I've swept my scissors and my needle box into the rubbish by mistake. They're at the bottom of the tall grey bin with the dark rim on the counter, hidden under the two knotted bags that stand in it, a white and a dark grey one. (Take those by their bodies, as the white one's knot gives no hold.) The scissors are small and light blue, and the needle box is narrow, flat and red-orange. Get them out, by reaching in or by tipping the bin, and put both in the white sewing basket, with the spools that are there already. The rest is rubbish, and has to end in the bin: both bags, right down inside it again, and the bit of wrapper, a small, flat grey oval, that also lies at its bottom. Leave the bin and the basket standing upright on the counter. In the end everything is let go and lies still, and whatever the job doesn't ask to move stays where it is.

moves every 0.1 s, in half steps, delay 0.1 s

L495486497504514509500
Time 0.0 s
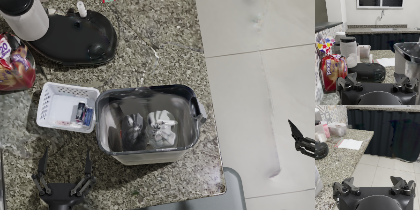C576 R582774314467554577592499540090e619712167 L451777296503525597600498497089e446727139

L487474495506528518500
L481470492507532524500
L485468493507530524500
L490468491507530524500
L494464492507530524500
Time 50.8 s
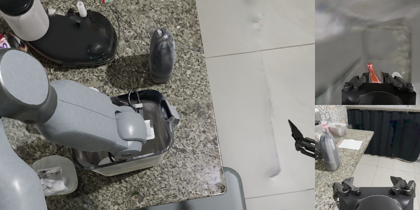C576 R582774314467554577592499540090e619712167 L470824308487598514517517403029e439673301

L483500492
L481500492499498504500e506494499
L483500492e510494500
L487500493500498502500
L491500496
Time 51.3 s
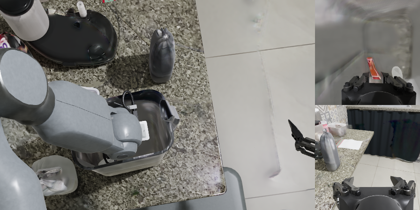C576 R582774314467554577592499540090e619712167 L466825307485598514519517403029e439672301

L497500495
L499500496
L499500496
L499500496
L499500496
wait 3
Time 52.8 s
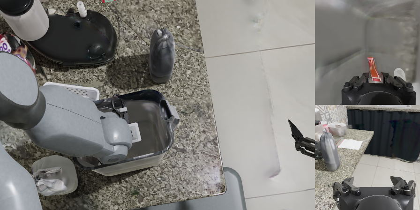C576 R582774314467554577592499540090e619712167 L465830307490598517524519405029e435677301

L499514504500500500480
L500508502500500500480
L502504502500500500477
L502502500500500500485
L502502498500500500487
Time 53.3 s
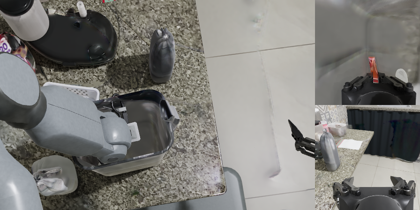C576 R582774314467554577592499540090e619712167 L464832308490598517525519405013e435678301

L502502500500500500487
L500502500500500500487
L503482495
L506462491
L510422490
L511396488
L516384485
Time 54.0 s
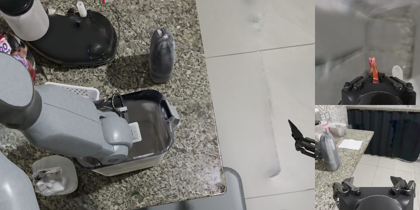C576 R582774314467554577592499540090e619712167 L465822306489598517525519405013e434670298

L515386481
L514384483
L514384485e515384442
L517386489498510500490e528382432
L513390495498518502490
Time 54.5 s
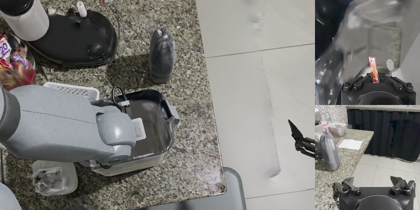C576 R582774314467554577592499540090e619712167 L469793302490598516524518405013e432644286

L512398503496526499490
L514404503492532498490e515414415
L510408509492534498490e525420418
L507410516494536501490
L506412518492534500490
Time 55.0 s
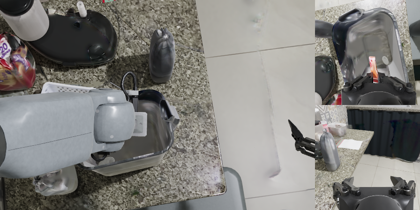C576 R582774314467554577592499540090e619712167 L472769301494599510497509400013e436622267

L512412519492534498490
L508446518498518498490
L505480513e484500490
L502496502e487504501
hold
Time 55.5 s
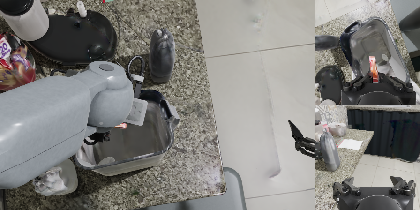C576 R582774314467554577592499540090e619712167 L473756303496600506479505402013e435616257

hold
hold
L478498517500516500490
L453496534500530502490
L441496544502530502490
L441496544502530502490e443524499
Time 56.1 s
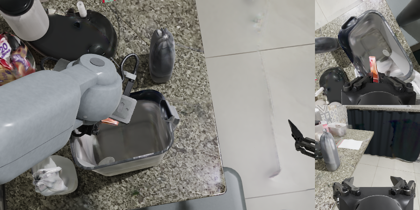C576 R582774314467554577592499540090e619712167 L468756307497600506464505407013e432617257

L439498541502530502490e436528500
L445502543500530500490
L444506540500532502490
L443510542502534502490
L446520537502534502490
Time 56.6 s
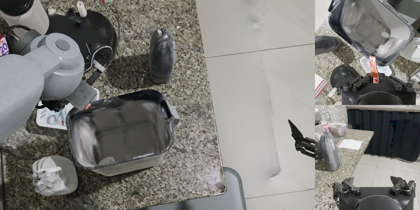C576 R582774314467554577592499540090e619712167 L453756318497600508437504423012e421622256

L451530536502534502490
L461536528500536502490
L468538521500536502490e469532518
L474540517500536502490e469534518
L481542512500536500490
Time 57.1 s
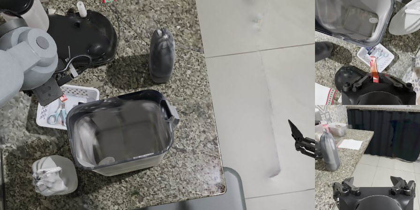C576 R582774314467554577592499540090e619712167 L443763326497599510414503450012e415628260

L483548511500536502490
L484552509500536502490
L488558506500536502490
L489560504500536502490
L491564502500536502490
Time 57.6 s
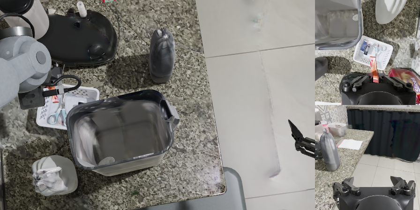C576 R582774314467554577592499540090e619712167 L439776329499599512401501483012e411636266

L489564502500536502490
L492566500498536502490
L491566502500536502490
L491566502500536502490
L492566500500536502490
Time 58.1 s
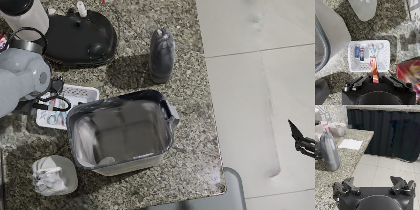C576 R582774314467554577592499540090e619712167 L438792331501599512402498519012e408647273

L491566502500526502490
L494568501500516502490
L496570501500508500490
L496574499
L496568499
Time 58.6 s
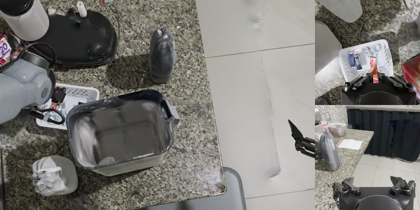C576 R582774314467554577592499540090e619712167 L436809331502599513407497536012e409658281

L500556500
L502544502
L502524502
L500520502
L501522504
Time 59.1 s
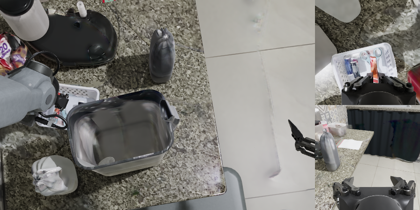C576 R582774314467554577592499540090e619712167 L436820331502599512407497536012e410667286

L502524500
L502518502
L502514502
L502514502
L502516502
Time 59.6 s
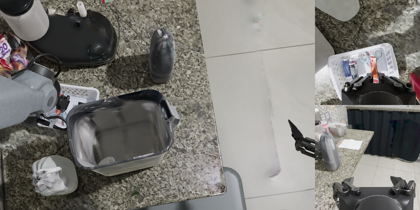C576 R582774314467554577592499540090e619712167 L436824331502599512407497536012e411670288

L502516502
L502510502500500500514
L503504503500500500514
L503500503500500500512e493506496
Le493504496
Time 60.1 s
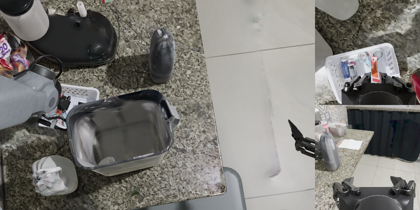C576 R582774314467554577592499540090e619712167 L436827331501599512407497536023e411672288

hold
hold
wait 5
L500454500
L500408500
L505382505502496498500
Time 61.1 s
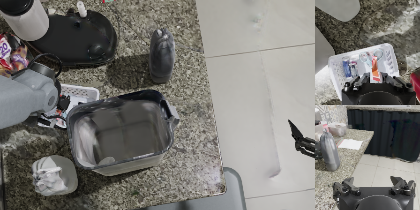C576 R582774314467554577592499540090e619712167 L436821331501599512407497536025e410669286

L508384500502492498500
L514388501504488501500
L518388502504484501500
L524388503504484499500
L523386507506484499500
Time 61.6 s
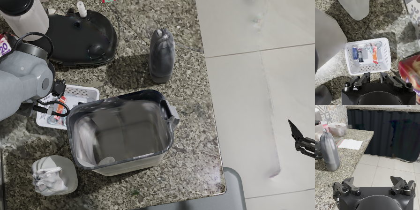C576 R582774314467554577592499540090e619712167 L438792332500599514403497525025e408648274

L531390509506482499500
L540392511506482499500
L552414514504486501540
L558434517504488501540
L560458518504492501534
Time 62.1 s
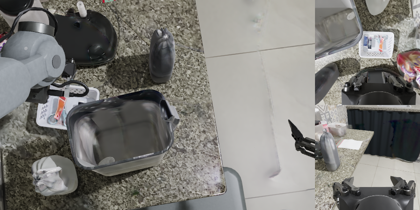C576 R582774314467554577592499540090e619712167 L448768335498598518400497508045e414633266

L561470522504496501515
L563484521502496500505
L563492523
L563502521502498502500
L565504523502496500500
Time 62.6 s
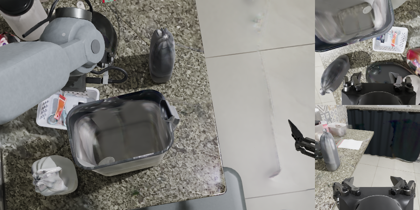C576 R582774314467554577592499540090e619712167 L464763339497598519400496503068e425630271

L565506521e516528538
L563506523502496500500e505536540
L569506520
L569506520500498500500
L565504521502496500500e520538539
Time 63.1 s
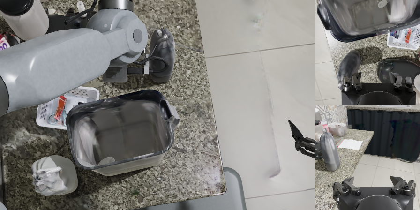C576 R582774314467554577592499540090e619712167 L480764344496598520400496499068e432636280

L565506523e507548541
L544504512
L539502511500498498500
L538502513e504536526
L542504512502498500500e500546529
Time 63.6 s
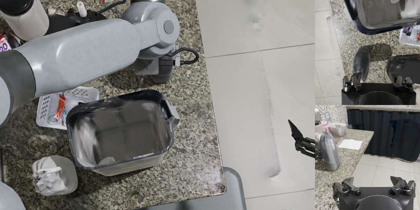C576 R582774314467554577592499540090e619712167 L494766349495598520400496497068e436643288

L525502508
L521500507
L521500509e496532516
L521502505e492540519
L519502504498498498500
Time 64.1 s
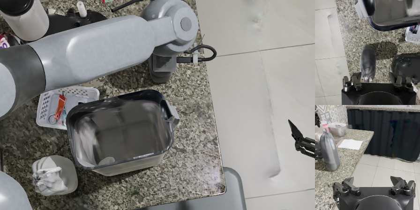C576 R582774314467554577592499540090e619712167 L499766350495598521400496496068e436650292

L515500506
L515500506e497528512
L516502504502498500500e493536515
L516502504
L508498502
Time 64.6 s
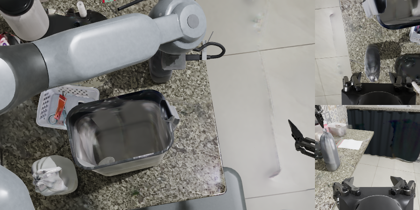C576 R582774314467554577592499540090e619712167 L503767351495598521400497494068e436657295

hold
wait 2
L502524509500502502500
L502550517
L498566516
L494566515e492568519
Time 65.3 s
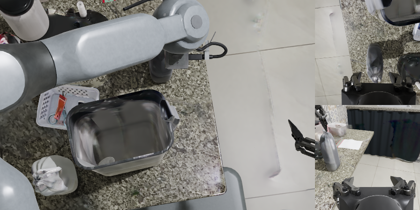C576 R582774314467554577592499540090e619712167 L504773354495598521400496495068e437661297

L495566513e488574518
L498568508
L497562512
L495564513
L493554511e494560507
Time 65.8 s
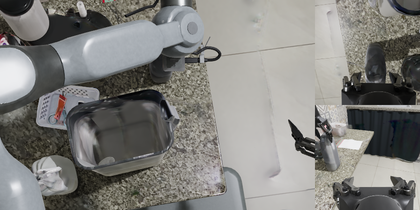C576 R582774314467554577592499540090e619712167 L503789357495598521400496495068e437675301

L496544509e489560504
L500524502498500498460
L500506500500500500460
L498498502500500500460
L500498500500500500460
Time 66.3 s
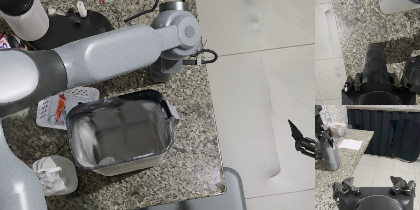C576 R582774314467554577592499540090e619712167 L503796359495598521400496495054e437684302

L500498500500500500460
L500498500500500500460
L500472500
L500448500
L503408507
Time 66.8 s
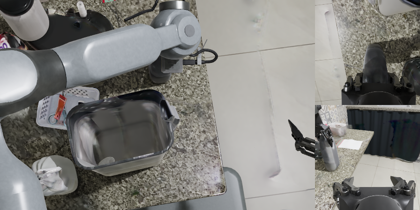C576 R582774314467554577592499540090e619712167 L502793358495598520400496495053e436682302

L501386504e474456486
L502374500e471450481
L502378492
L496380481
L491382475
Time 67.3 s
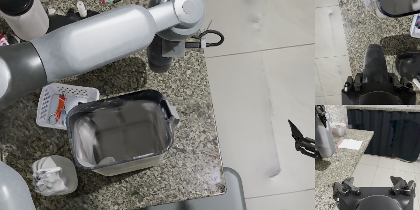C576 R582774314467554577592499540090e619712167 L502766356495598520400496495053e431669298

L490384471
L491382469e486406454
L489382469e492396447
L484382472
L482386471
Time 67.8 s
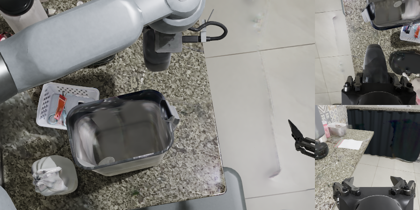C576 R582774314467554577592499540090e619712167 L499737348495598520400496495053e427649288

L486384470e499414434
L493428484e505434452
L493472503
L498504502
hold
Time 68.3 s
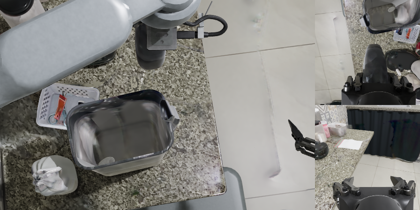C576 R582774314467554577592499540090e619712167 L497719343495598521400496495053e425636278

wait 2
L490500473498496498490
L482500445498494498490
L477496431498492498490e476458441
L479496430498492498490e484450435
L472494432500492498490
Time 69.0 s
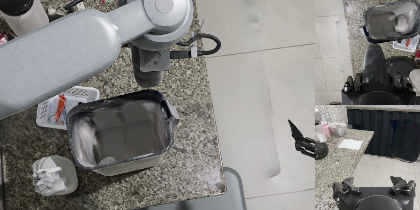C576 R582774314467554577592499540090e619712167 L494719333497598519400498490053e422632271

L473498430498492498490
L477504429498492498490e480470442
L477506431498492498490e486468437
L476518435498490498490
L479530440498490498490
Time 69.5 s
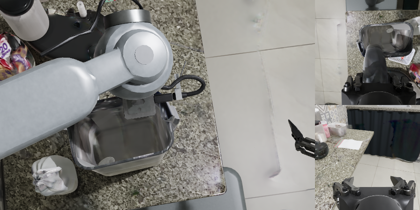C576 R582774314467554577592499540090e619712167 L488720316498598518402501482053e416626258

L485548447
L489560458e496498491
L492568473e505502507
L493570484
L498574491
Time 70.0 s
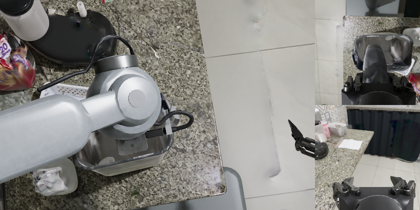C576 R582774314467554577592499540090e619712167 L486733307499598518402503479053e414626256

L500576492
L499574494500500502490
L499574494
L500574492
L502574492
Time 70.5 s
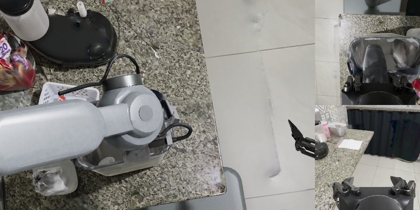C576 R582774314467554577592499540090e619712167 L486751307498598518402502479053e418630266

L501574494500500500490
L499574494
L500574492
L500572492
L501572494500500502490e511554552
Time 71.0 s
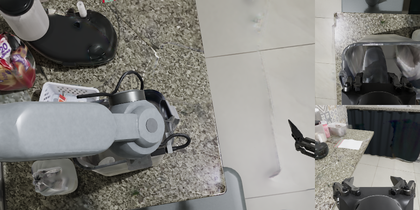C576 R582774314467554577592499540090e619712167 L487769306498598519402503479053e423638278

L500572498e509562551
L503568495
L503556497502500500490
L502544498
L500526498e486538515
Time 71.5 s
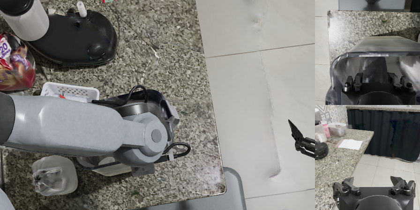C576 R582774314467554577592499540090e619712167 L488785306498598520402502479053e427650288

L500520500e479540512
L504520499
L504520499
L502518500
L500516500e488530508
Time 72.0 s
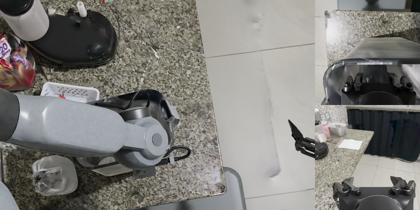C576 R582774314467554577592499540090e619712167 L488791305498598520402502479053e426657291

L500516500e484534507
L502514500
L504512501
L502508502502500498514
L502504500502500498512e494510501
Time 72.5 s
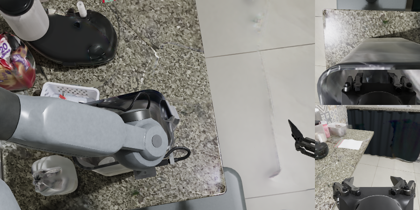C576 R582774314467554577592499540090e619712167 L488794306498598520402502479054e425662293

L500500498500500500510
L499502494
L499500496
L499502496
L499502496
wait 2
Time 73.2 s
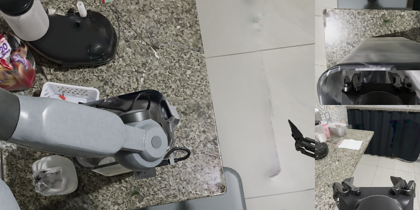C576 R582774314467554577592499540090e619712167 L488794306498598521402502479064e424663293

hold
hold
L500454490
L502408482
L508384483
L508386481
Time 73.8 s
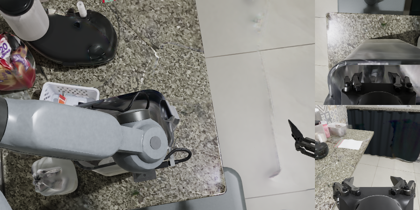C576 R582774314467554577592499540090e619712167 L488783303497598519402501478064e421656288

L506386481
L506386481
L483404484498500498500
L462422485495500497500
L447452490491500496500
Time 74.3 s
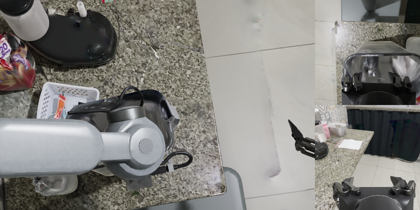C576 R582774314467554577592499540090e619712167 L485757297498599517402501478064e410644272

L442474493488500497500
L436490494486498499500
L435492497486498497500
L435496497486498497500
L435498497486498497500
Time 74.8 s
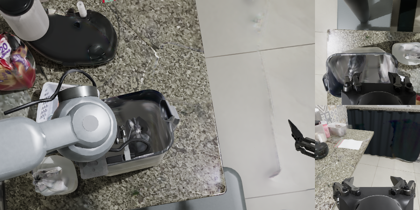C576 R582774314467554577592499540090e619712167 L469752293500600505402501479064e393648256

L435502497486498497512
L434504499486496497512e475506449
L434506499486496497509e482498453
L433508499488496497500
L459506501492496498500
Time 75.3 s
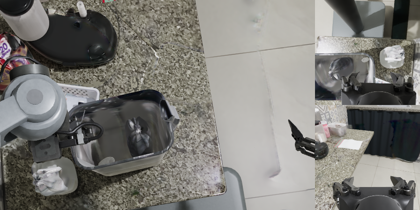C576 R582774314467554577592499540090e619712167 L452754291502600491402500478075e385653244

L467506503494498499500
L461508499492500498500e500492484
L459510499492498498500e502486484
L474504504
L481502504498498500500
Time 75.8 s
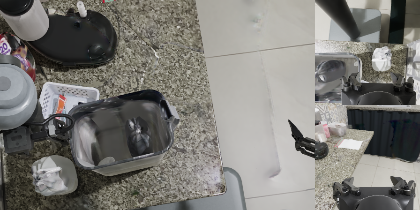C576 R582774314467554577592499540090e619712167 L443756290503599484403500478076e383654238

L479502501496500499500
L479504503e505488497
L483504502496498499500e509482498
L483502502
L485502503
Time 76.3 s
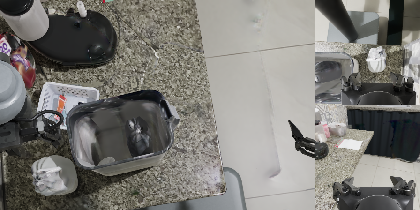C576 R582774314467554577592499540090e619712167 L439757290504598481403499478076e383653237

L485500503498500500500
L485500503e506488501
L491500504e506488501
L495498505
L499498506
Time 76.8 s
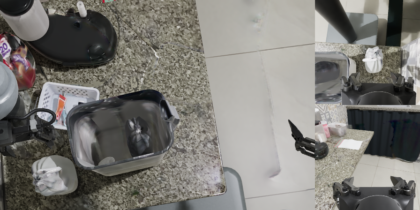C576 R582774314467554577592499540090e619712167 L436758289504598479403499477076e383652236

L499498504
L499498504
L499498504
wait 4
L501530494
L505558489498500500500
L509572477
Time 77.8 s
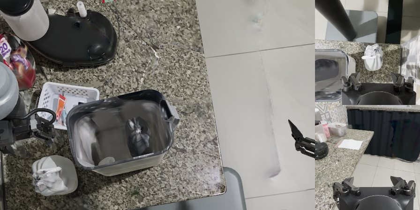C576 R582774314467554577592499540090e619712167 L436761290504598480403499477076e383653237

L507572477
L507572477
L508572475
L508572475
L508570475
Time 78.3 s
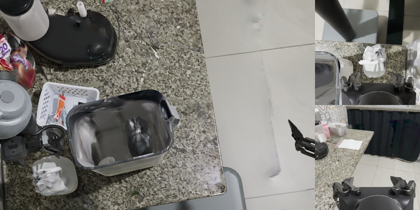C576 R582774314467554577592499540090e619712167 L437779286504598480403499478076e381661243

L507558479
L506548481
L502526490498500500460
L501508494498500500460
L500502500500500500460
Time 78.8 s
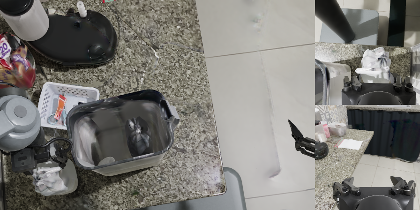C576 R582774314467554577592499540090e619712167 L438790283504598479403499478063e381666247

L500502498500500500460
L502502498500500500460
L502502498500500500460
L500478498
L500454498
